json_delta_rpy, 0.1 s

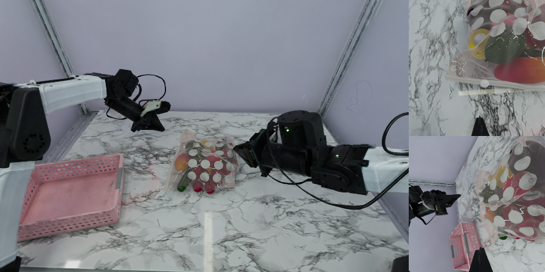R 302 -94 199, 66 62 -44, -16 -45 -88, 0. L 473 150 126, 10 -70 -71, -99 3 -17, 0. Camera -89 2 574, 76 -1 -65, 0 -100 2

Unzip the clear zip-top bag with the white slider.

{"right": {"position": {"x": 10.4, "y": 8.4, "z": 1.8}, "rotation": {"roll": -3.8, "pitch": 1.2, "yaw": 2.2}}, "left": {"position": {"x": -0.2, "y": -0.3, "z": -0.4}}}
